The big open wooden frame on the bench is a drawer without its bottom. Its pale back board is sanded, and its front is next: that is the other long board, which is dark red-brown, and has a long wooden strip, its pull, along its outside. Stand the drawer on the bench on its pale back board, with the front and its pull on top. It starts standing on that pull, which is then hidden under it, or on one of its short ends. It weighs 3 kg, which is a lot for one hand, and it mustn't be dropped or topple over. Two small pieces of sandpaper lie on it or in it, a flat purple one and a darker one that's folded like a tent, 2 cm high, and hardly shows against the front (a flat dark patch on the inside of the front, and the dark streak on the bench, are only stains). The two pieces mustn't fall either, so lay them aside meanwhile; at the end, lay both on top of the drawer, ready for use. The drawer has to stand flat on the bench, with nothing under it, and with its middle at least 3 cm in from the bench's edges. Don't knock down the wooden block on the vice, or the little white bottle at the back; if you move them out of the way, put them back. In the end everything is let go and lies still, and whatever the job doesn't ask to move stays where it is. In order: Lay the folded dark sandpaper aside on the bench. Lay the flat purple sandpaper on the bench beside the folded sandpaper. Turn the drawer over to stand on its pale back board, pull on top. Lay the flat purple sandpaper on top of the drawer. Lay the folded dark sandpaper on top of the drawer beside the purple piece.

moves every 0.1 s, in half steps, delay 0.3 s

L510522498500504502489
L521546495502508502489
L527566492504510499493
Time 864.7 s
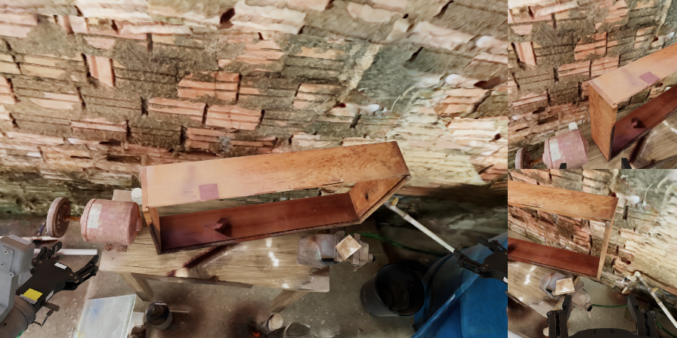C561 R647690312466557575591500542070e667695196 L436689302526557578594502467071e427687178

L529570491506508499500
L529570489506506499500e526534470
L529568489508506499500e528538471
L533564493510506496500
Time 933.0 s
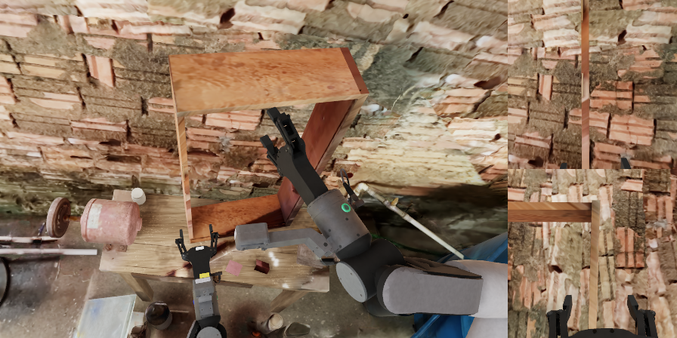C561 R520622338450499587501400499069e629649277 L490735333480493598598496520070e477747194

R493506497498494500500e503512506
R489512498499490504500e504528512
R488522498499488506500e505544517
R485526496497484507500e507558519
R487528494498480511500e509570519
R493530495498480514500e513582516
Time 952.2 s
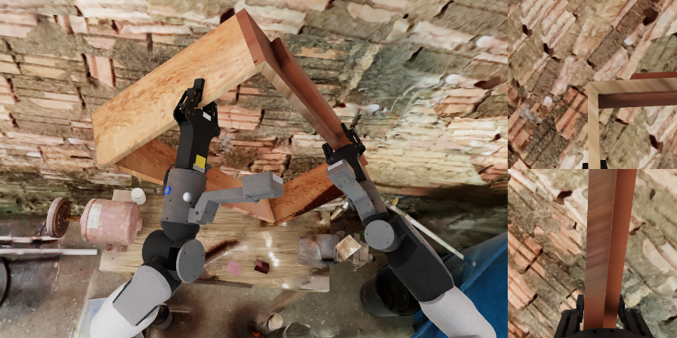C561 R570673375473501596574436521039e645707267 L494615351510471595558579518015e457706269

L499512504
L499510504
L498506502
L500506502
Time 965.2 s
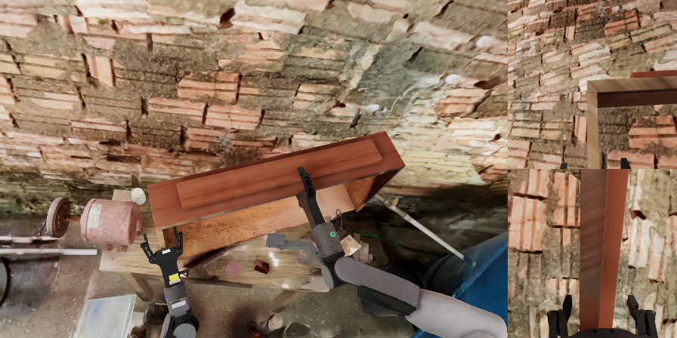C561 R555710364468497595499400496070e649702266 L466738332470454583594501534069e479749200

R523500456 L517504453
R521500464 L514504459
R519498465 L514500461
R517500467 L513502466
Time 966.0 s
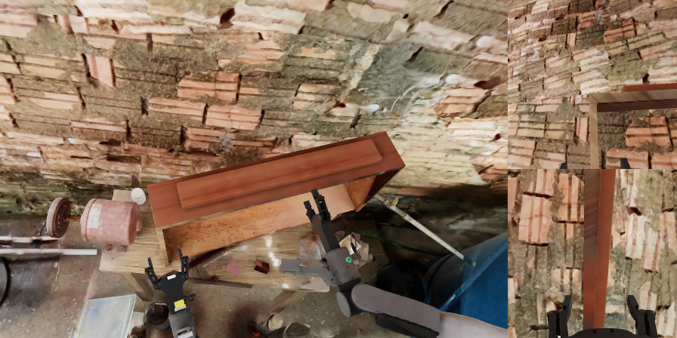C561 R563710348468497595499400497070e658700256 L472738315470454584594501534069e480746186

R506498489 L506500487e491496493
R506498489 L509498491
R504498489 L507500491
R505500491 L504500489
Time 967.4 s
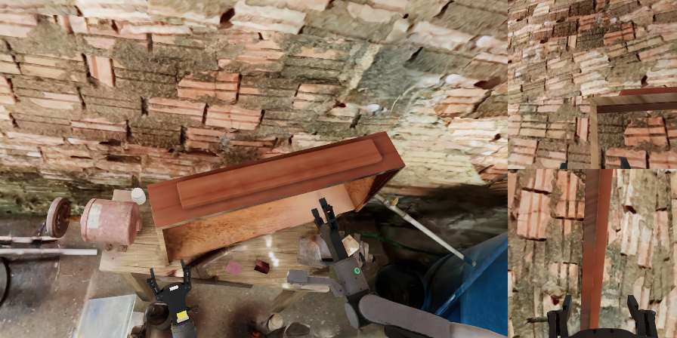C561 R570710343469492595495401490070e663696249 L474738309470454584594501534069e480744181

R660584438517498439500e528442409
R605564449506498461500e515460439
R547530476502500486500e504484477
R509508494
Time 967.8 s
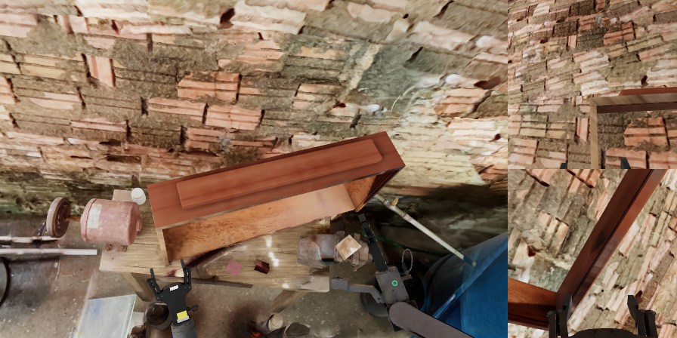C561 R603720339465480592455418465070e670687233 L474738309470454584594501534069e480744181

hold
hold
hold
hold
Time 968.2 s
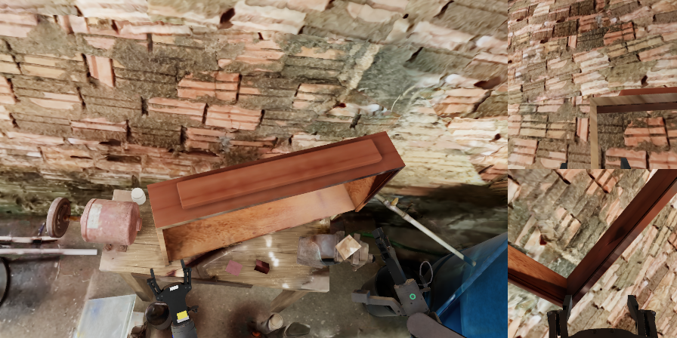C561 R612727334462483591446424463070e672683227 L474738309470454584594501534069e479743181

L500502502488506500500
L503506504476514500500
L505510505474518500500
L507516507473520498500
L506522511473520498500
L506524513473520498500
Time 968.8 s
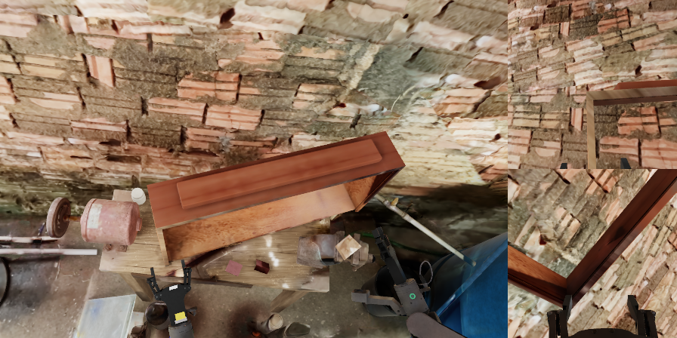C561 R612726334462482591446424463070e672683227 L474739310475464590596503528069e475740178

L510524513475522498500
L514524512475522498500
L520526511475520498500
L528524510475520498500
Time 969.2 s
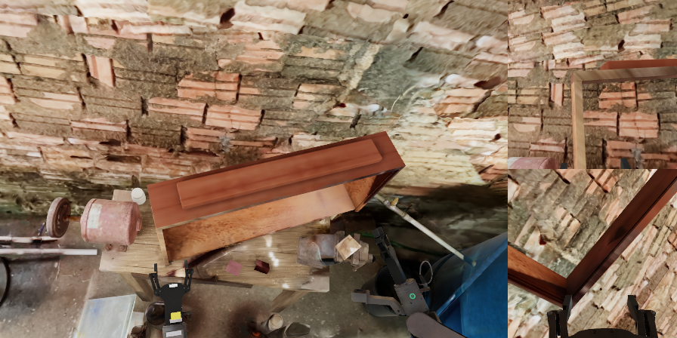C561 R612726334462482591446424463070e672683227 L476745312488484598599504513069e464735174

L535528507473520496500
L541526504475520496500
L549526500475520498500
L555528501473520498500
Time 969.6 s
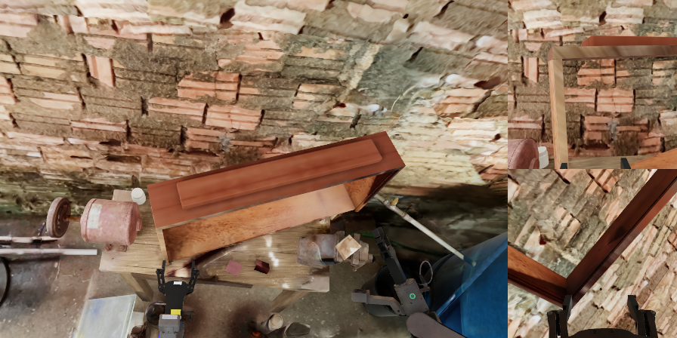C561 R612726334462482591446424463070e672683227 L481752314503504600600502497069e456730175

L563528500473518498500e501512518
L563528502474516500500e509520521
L541514502486508498500
L541514504486506502500
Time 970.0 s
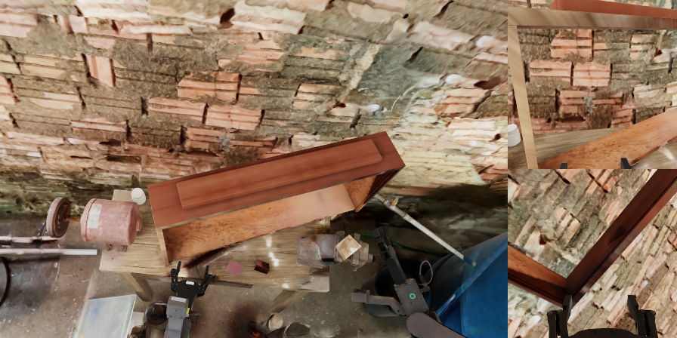C561 R612726334462482591446424463070e672683227 L492759314516524596599498484069e452729177

L553536500477506508500
L545520503485506504500
L545522505485504506500
L547534505480502511500
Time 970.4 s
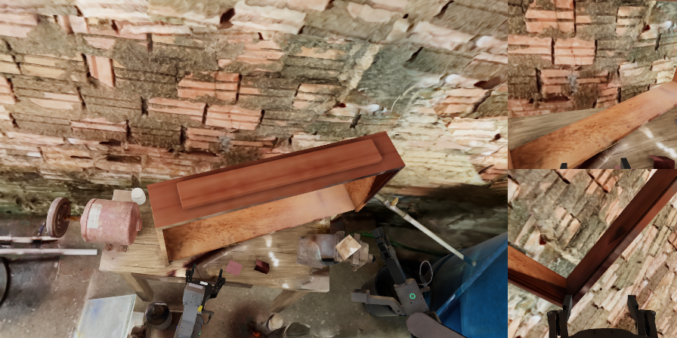C561 R612726334462482591446424463070e672683227 L501766314522539589597497478069e454733181

L543524503485504508500
L533518505485504508500
L529524506483502509500
L530518507487502506500
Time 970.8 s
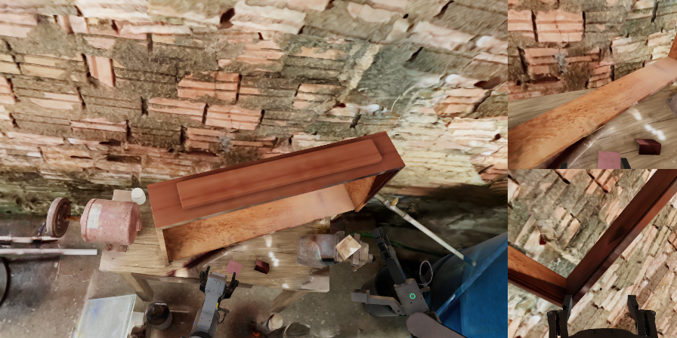C561 R612726334462482591446424463070e672683227 L511772313521553582597500475069e459739188

L523516504488502504500
L515514506490504502500
L507514509490504500500
L504514510492504499500
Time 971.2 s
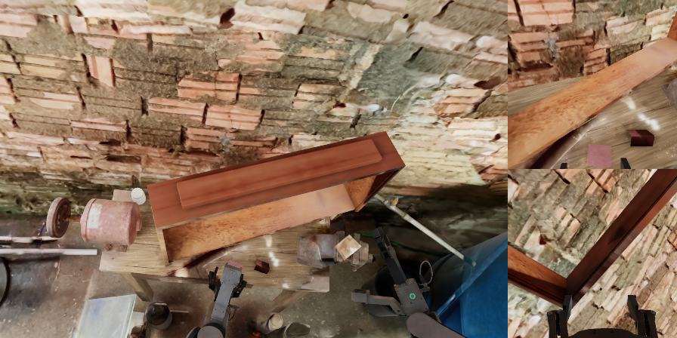C561 R612726334462482591446424463070e672683227 L517777314519563575596503473069e464744195

L502510510494502501500
L501510508492502501500
L503508508492504499500
L501508508494504499500
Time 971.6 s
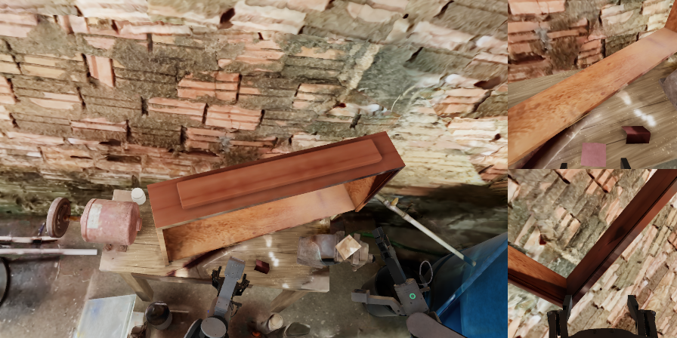C561 R612726334462482591446424463070e672683227 L518779315521567571596501471069e466745198

L499508506
L499504504
hold
hold
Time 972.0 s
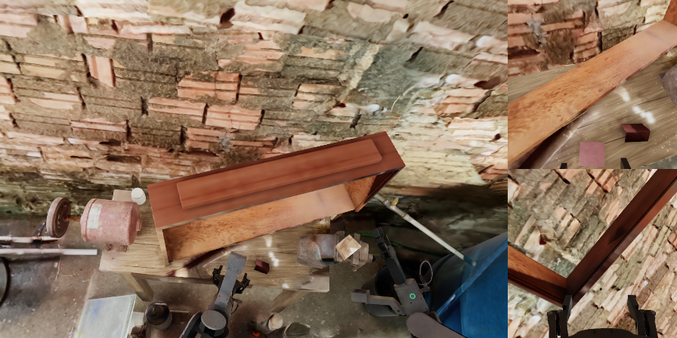C561 R612726334462482591446424463070e672683227 L519781316522571567595500469069e466746202

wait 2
L502524514496506501500
L504542526494510503500
L497530521497508505500
L499526516
L503528518498504502500
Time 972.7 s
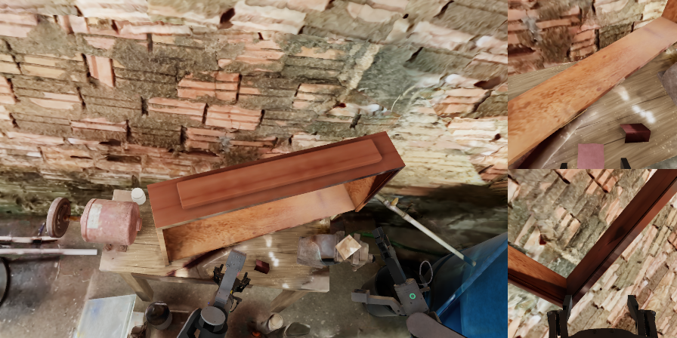C561 R612726334462482591446424463070e672683227 L520784318524572565594499466069e466746204

L502530516
L501522516500504502500
L502516510
L499514506
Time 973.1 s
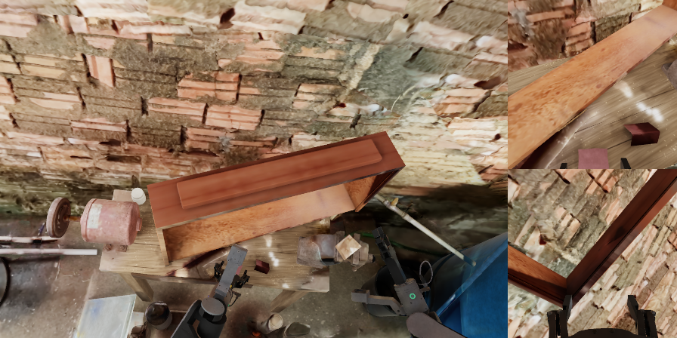C561 R612726334462482591446424463070e672683227 L520790321526573563593500462069e464746209

L501512506
L501512506
L503510506e494498513
L503510506e494498513
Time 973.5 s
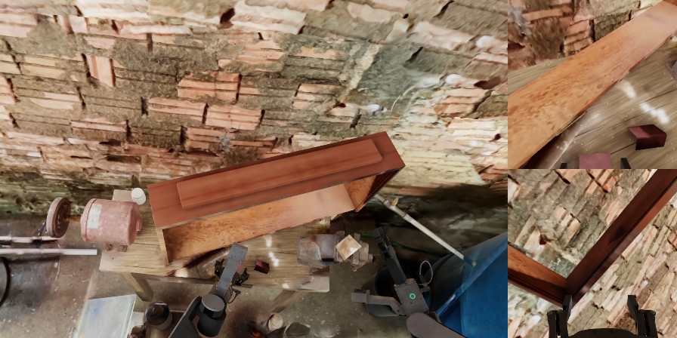C561 R612726334462482591446424463070e672683227 L521794323526574563592500461069e464746212

L499510506
L497508505
L498504502
hold
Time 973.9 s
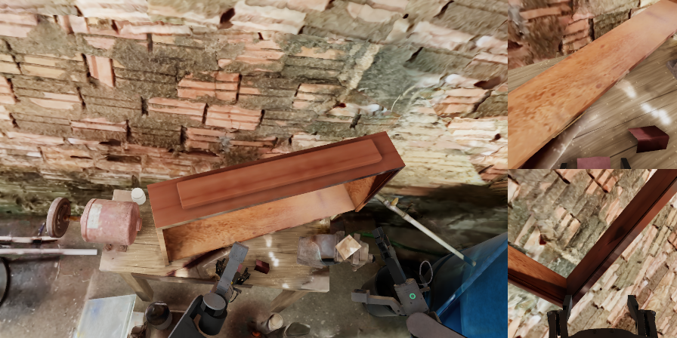C561 R612726334462482591446424463070e672683227 L522796324526573562592500461069e464746213

hold
hold
L500502500
L500504500
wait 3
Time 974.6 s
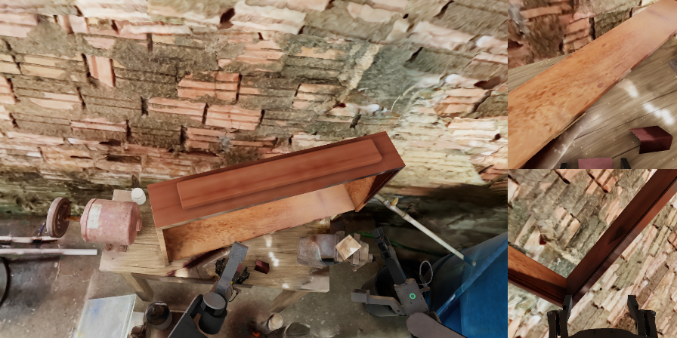C561 R612726334462482591446424463070e672683227 L521797325526574563592500461069e464746214

hold
L500502500
L500504500
hold
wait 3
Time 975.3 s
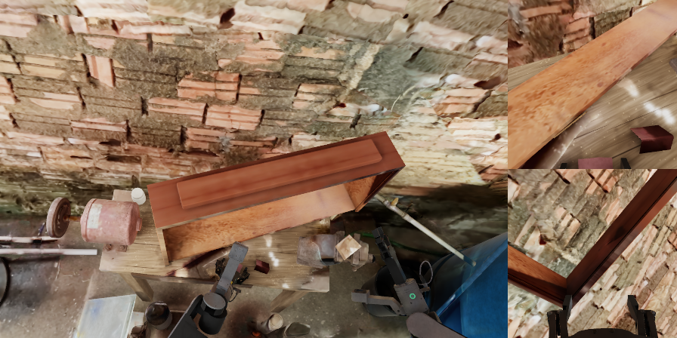C561 R612726334462482591446424463070e672683227 L521797325526573563592501461069e464746214

L500502500
L500504500
L498504498
L498504498
L500504498
L500504498
L498504498
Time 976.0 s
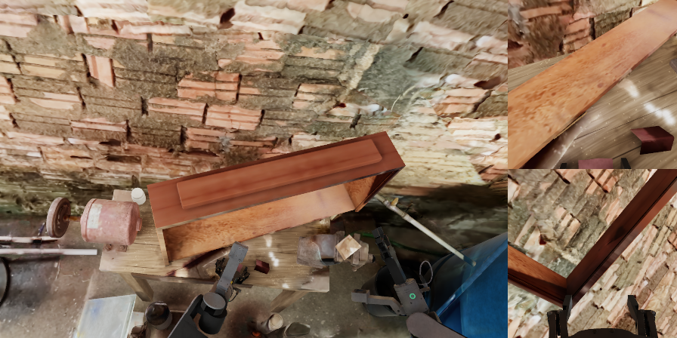C561 R612726334462482591446424463070e672683227 L521797325526573563592501461069e464746214

L500504498
L500504498
L500504498
L500504498
L500504498
L500504498
L500504498
L500504498
L500502498498500500468
L500502498498500500468
L499488496498500500479
L499474496498502500494
L504448501502510498494
L506426509506518497494
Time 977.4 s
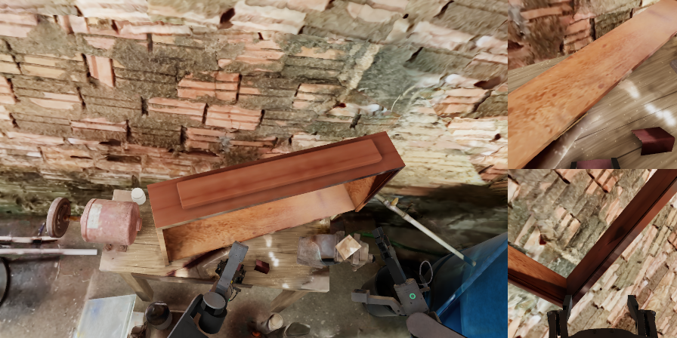C561 R612726334462482591446424463070e672683227 L521797325526574563592501461044e463745214

L513410518510524500504
L522404521512528500500
L517436516508516499500
L502470512506504501500
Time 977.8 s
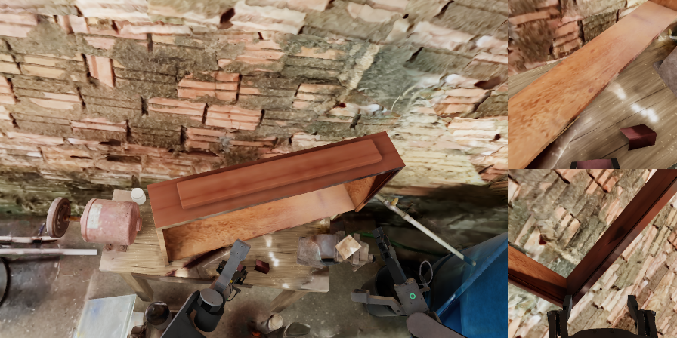C561 R612726334462482591446424463070e672683227 L523786324533574558587500450044e459743217

L503488504
L503488506
L501488506
L501488506
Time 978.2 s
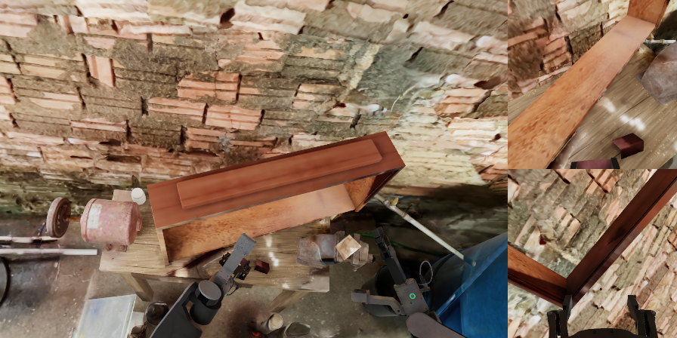C561 R612726334462482591446424463070e672683227 L525780325538572558583501444044e455741221

L501490504
L500494502
hold
hold
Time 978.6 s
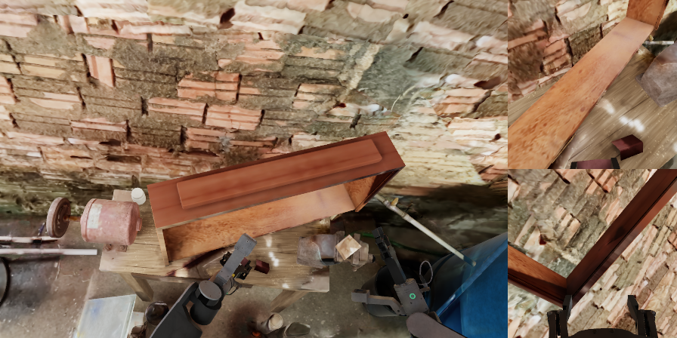C561 R612726334462482591446424463070e672683227 L525779326538572558583502444044e455741221

hold
L509474505502508500500
L520448509506518499500
L530420511510526498500
L536410511510530498500
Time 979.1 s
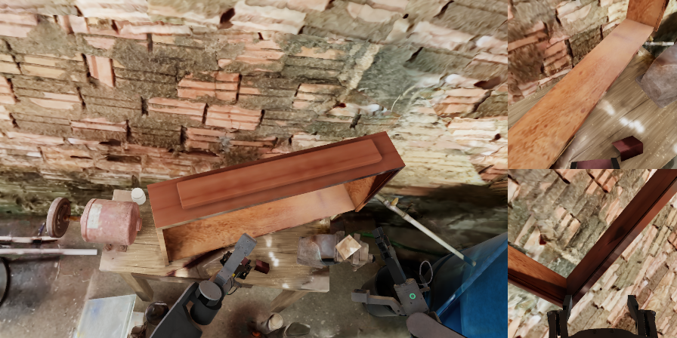C561 R612726334462482591446424463070e672683227 L526778326539571558582502443044e454740222

L536404511510528498500
L534404509510526498500
L533402507508526497500
L532402507508526497500
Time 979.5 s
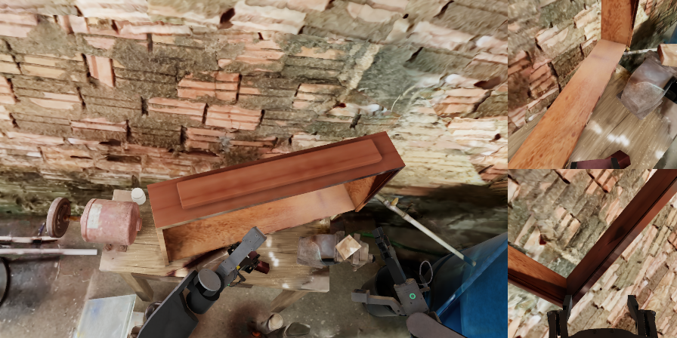C561 R612726334462482591446424463070e672683227 L532762328550568554570505429044e449734231

L530402507507524495500
L529404506505522495500
L527404506505522495500
L527402506505522495500
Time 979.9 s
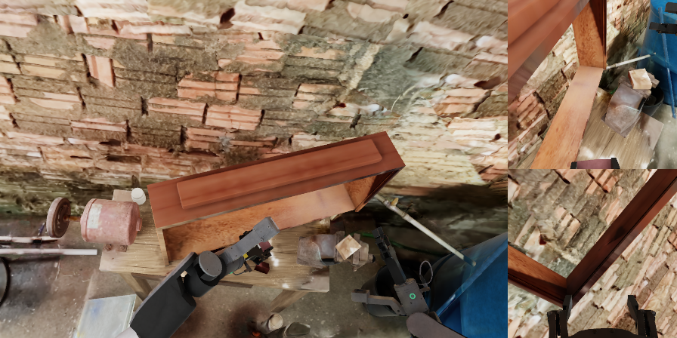C561 R612726334462482591446424463070e672683227 L539742329562563547556507417044e446726242

L527402514503520495500
L529402520503518495500
L530408534500514500500
L527414544498512502500e523416569
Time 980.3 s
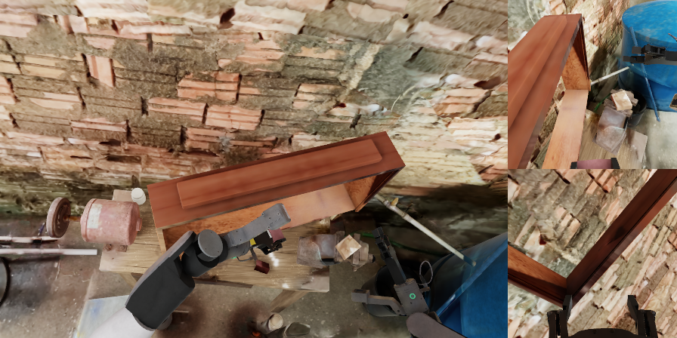C561 R612726334462482591446424463070e672683227 L545722329571559538542508409044e445717253

L522424563495506505500e531406568
L514436577493500509500
L512456577492496511500
L508472574492494511500
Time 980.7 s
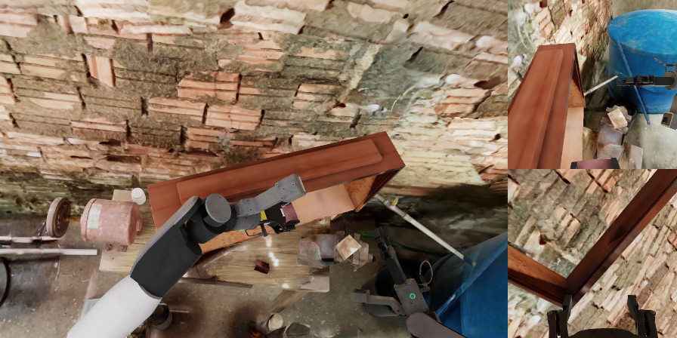C561 R612726334462482591446424463070e672683227 L550705337575560530533507406044e450703266

L506482564491494509500
L506486564491496509500
L506490562492498511500
L503490556493496509500
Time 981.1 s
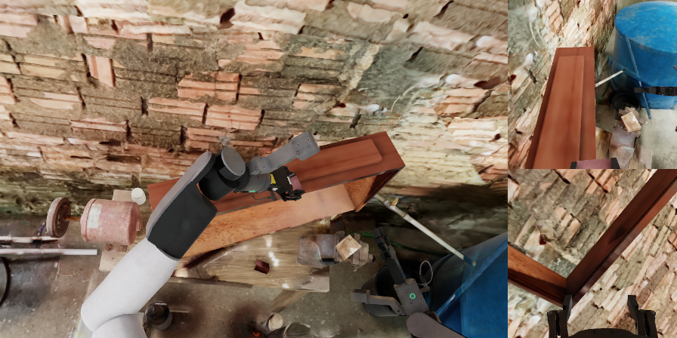C561 R612726334462482591446424463070e672683227 L551697352569567528535504406044e459686276

L504492538495496507500
L503512522497502505500
L504524514498508502500
L500528510496506503500e514486502
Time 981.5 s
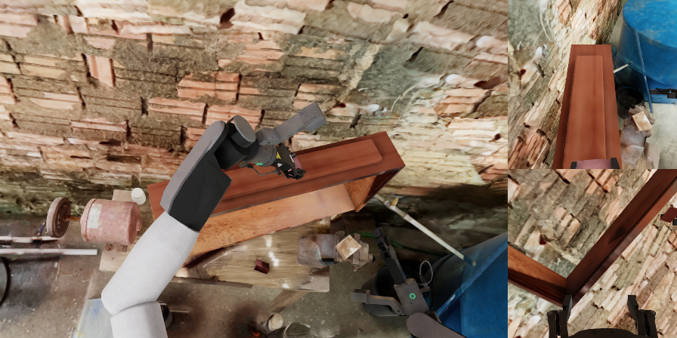C561 R612726334462482591446424463070e672683227 L552695363564572526537501407044e469675281

L501522508496504503500e512484502
L499514506
L502512500
L504512497
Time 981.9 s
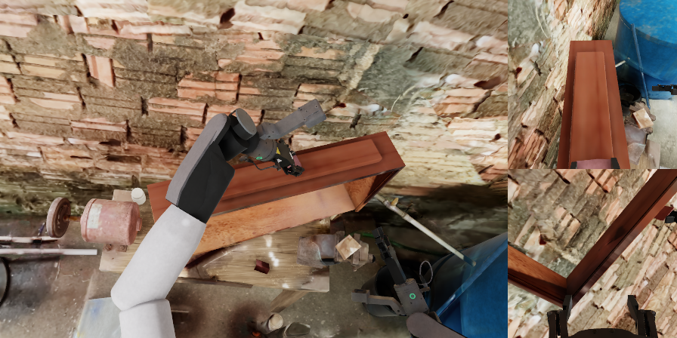C561 R612726334462482591446424463070e672683227 L552698366564573522533500406044e474672282

L504516497500502500500
L502516498
L500516498
L502514498e498492498
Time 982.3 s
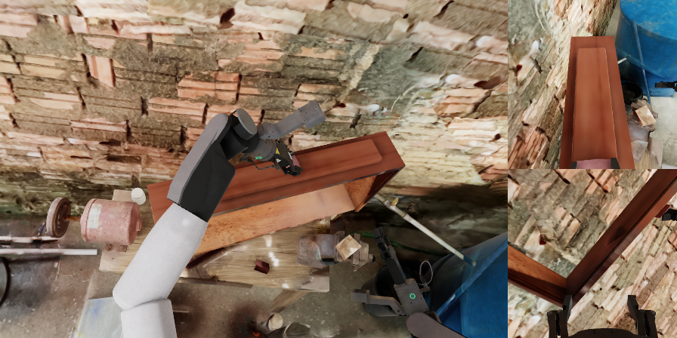C561 R612726334462482591446424463070e672683227 L552700367563574522532501405044e474672282

L502508498e500490498
L496506501
L498502500
hold
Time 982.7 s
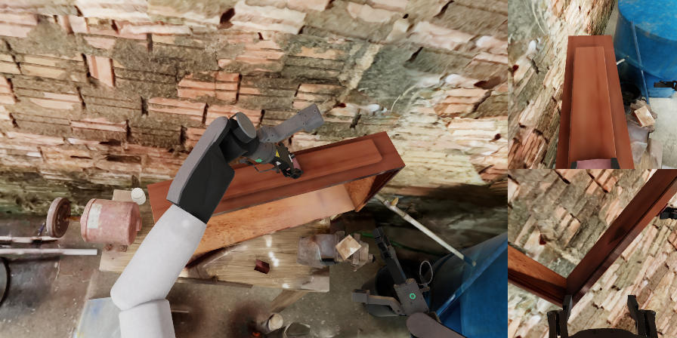C561 R612726334462482591446424463070e672683227 L553703367564573522532500405044e474672282

hold
L500502500498502500526
L500502500498502500526
L502500500500500500518
hold
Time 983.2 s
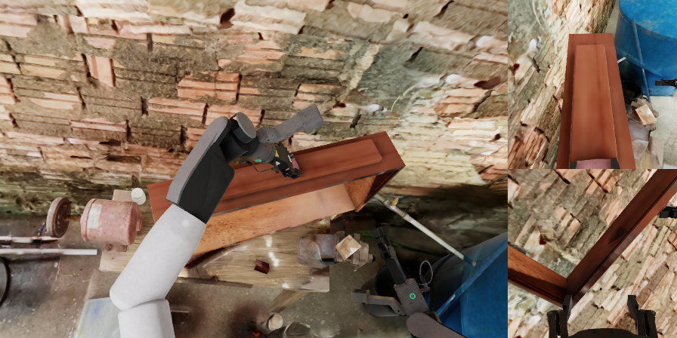C561 R612726334462482591446424463070e672683227 L552703367564574521531500405051e473672282

hold
hold
hold
L500472500500496500500
